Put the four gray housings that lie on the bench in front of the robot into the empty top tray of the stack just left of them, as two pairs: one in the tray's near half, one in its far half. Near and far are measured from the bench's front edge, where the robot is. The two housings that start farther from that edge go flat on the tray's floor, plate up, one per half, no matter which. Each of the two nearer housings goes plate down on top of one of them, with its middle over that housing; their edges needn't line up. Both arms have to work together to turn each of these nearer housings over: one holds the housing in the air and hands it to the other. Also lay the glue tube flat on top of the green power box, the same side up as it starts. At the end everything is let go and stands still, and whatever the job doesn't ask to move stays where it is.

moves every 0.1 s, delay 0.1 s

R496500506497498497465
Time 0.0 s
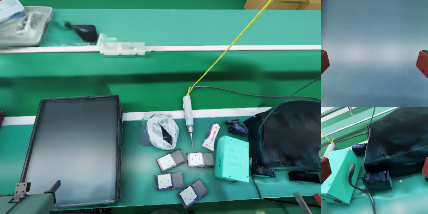C565 R619646237498535594595530491087e613651104 L405648247496584554600502505086e400656186

R488502513494496495465
R480503525489493490480
R474503535486490486495e558537609
R468502544483486486500e559520639
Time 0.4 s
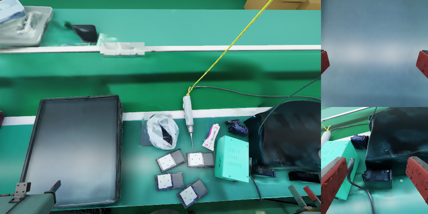C565 R612648245495550586599515497054e620660134 L405648247496584554600502505086e400657186

R466504548480484485500
R463502552480486491500
R462503554480490497500e492469607
R460507552478496504500e485463587
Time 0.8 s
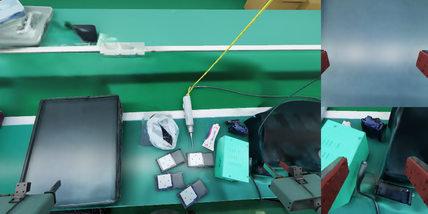C565 R596652266489576564599502514053e626658184 L405648247496584554600502505086e400657186

R462508550477501508500
R464511546476507511500
R463509544477512513500
R467510539478515512500
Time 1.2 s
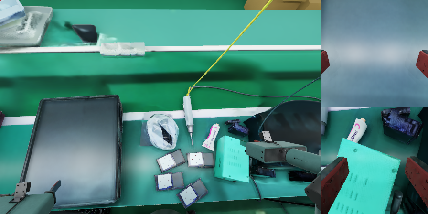C565 R582657285483592535598519499053e614642211 L405648247496584554600502505086e400657186

R470510536479517511500
R474511531481517509500
R477512526483516507500
R483511516488511505500
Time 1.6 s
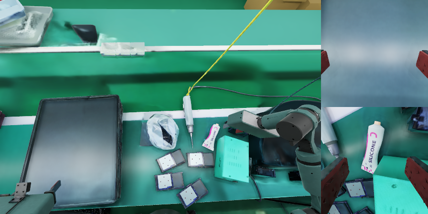C565 R572661297477596514592527470053e605627224 L405648247496584554600502505086e400657186

R490509509492507503500
R494506504496504501500
R497502500
R497500500
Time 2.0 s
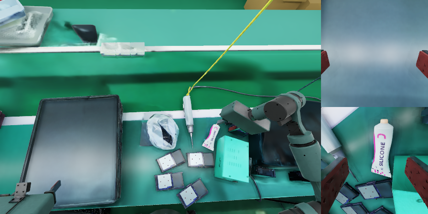C565 R569665301474596507587526458053e602619228 L405648247496584554600502505086e400657186

R497500500
R497500500
R497500500
hold
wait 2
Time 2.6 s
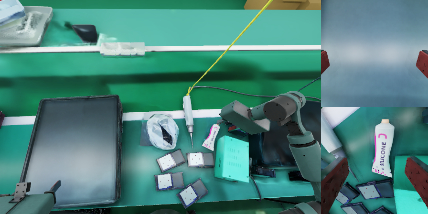C565 R568665300474596507587526459053e601619228 L405648247496584554600502505086e401656187

hold
R498509503 L507495501499503500485
R497519506501501500500 L514489502499505501485
R497531506501501499500 L529483505498509501494
R498541504501501499500 L541479508497513502500
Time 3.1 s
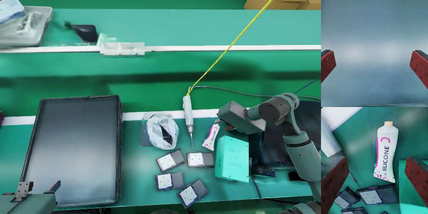C565 R567672303474596508587527458053e601620227 L412644248499586552600503496073e404653193

R499532501 L552481510497515502500
R500520500 L557487509497516502500
R500513500 L560495510497517502500e523486518
R500509500 L560501510496517502500e519488513
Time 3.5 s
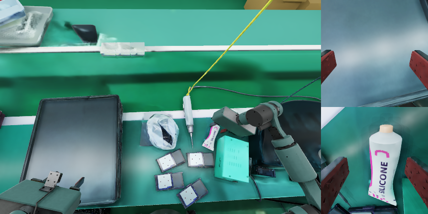C565 R567682303475596509586527457053e600622226 L436639253509588546596505472072e415646204

R500508500 L559506509496517502500
R500508500 L559511509496517502500
R500508500 L557516509496517502500
R500508500 L556518509496516502500
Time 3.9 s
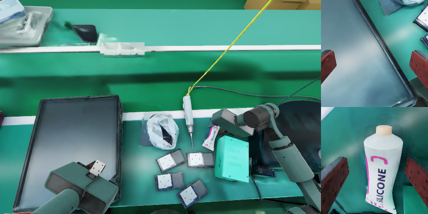C565 R567686303475596509586527457053e599623225 L461643258516591537586506449072e423642208

R500508500 L556522508496516502500
R500508500 L555523508496517502500
R500504500501500499469 L553526508496516502500
R500501500501500499469 L553528508496516502500
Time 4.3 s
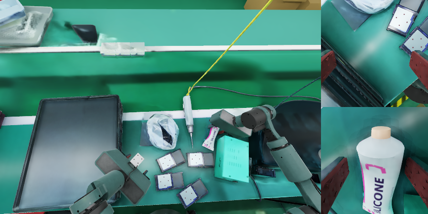C565 R567689303475597509587526458038e599624225 L485654263521594527570504429072e431639210

R500501499500500500484 L551531508496517502500
R500500500500500500489 L550532508496517502500
R500500500500500500489 L544531507497514502500
R500500500500500500489 L538530505497513502500
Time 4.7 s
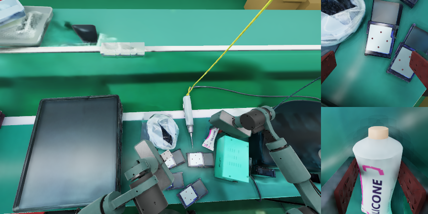C565 R567689303476596510587526458034e599624225 L503666266523596516552502415072e438634212

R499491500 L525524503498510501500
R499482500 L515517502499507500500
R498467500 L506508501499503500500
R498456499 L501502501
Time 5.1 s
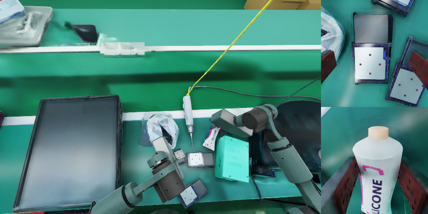C565 R566682302476597509587526458034e599622226 L513676268524597510539500408072e444630213

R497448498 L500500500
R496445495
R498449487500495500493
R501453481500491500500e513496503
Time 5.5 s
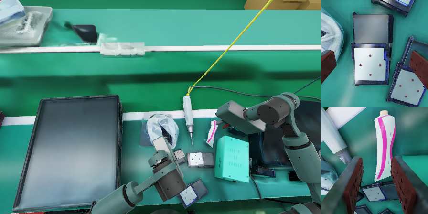C565 R565662300476597509587526459024e600619228 L513676268524597510539500408072e445630213

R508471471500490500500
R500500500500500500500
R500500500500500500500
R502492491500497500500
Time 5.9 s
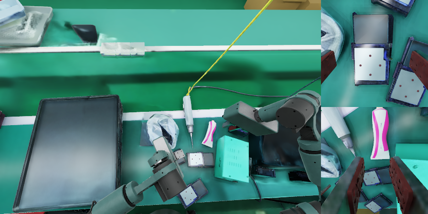C565 R566652294475596508590526466022e603619228 L513676268524597510539500408072e445630213

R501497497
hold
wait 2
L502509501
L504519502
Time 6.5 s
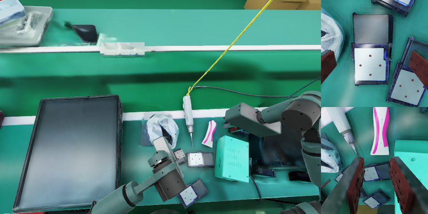C565 R566651293474596508591527467022e603619228 L514676268524596510540500408072e445630213

L503527501
L501531500
L500524500
L500518500
